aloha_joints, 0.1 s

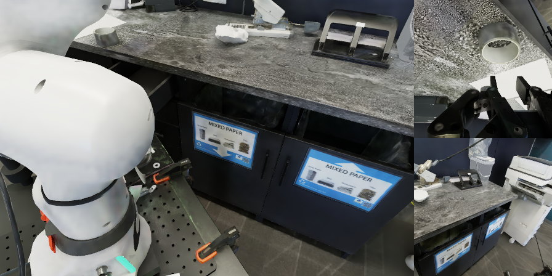R joints 42 38 39 -96 -49 157 31, 189 781 155, 13 56 -82, -97 24 0, 32. Camera 55 -263 436, 35 62 -70, 87 -49 0
[0.731, 0.664, 0.674, -1.678, -0.856, 2.740, 0.543, 0.37]

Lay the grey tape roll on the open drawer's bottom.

[0.740, 0.721, 0.650, -1.642, -0.879, 2.762, 0.528, 0.42]
